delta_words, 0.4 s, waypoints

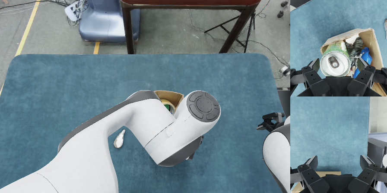R 363 572 88, 1 100 -1, -4 -1 -100, 85. L 118 667 126, 0 100 0, -91 0 41, 78. Camera 863, 0 92 39, 100 0 0

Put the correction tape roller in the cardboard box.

R right 0 L down 3 near 6 cw 1 open 1
